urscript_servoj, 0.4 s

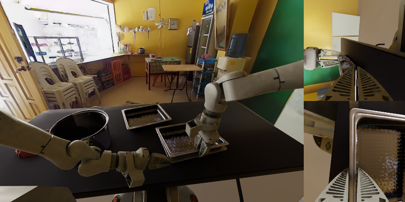R joints 29 -59 -129 -129 24 -48 52, 175 -213 67, 6 1 -100, 97 23 6, 23. L joints -4 56 144 -115 33 0 28, 137 -58 54, 24 -91 -34, -9 33 -94, 6. Base. Camera -245 25 570, 89 -1 -46, -1 -100 0
servoj([0.5045, -1.0308, -2.2555, -2.2478, 0.4134, -0.8312, 0.9155]) # right
rq_move(205) # right
servoj([-0.0656, 0.9690, 2.5157, -2.0010, 0.5759, -0.0039, 0.4885]) # left
rq_move(242) # left
set_base([0.000, 0.000, 0.0000])

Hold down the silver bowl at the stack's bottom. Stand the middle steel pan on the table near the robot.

servoj([0.5704, -1.1583, -2.3045, -2.4229, 0.3516, -0.8964, 0.8377]) # right
rq_move(255) # right
servoj([-0.0656, 0.9688, 2.5157, -2.0010, 0.5772, -0.0042, 0.4894]) # left
rq_move(255) # left
set_base([0.000, 0.000, 0.0002])
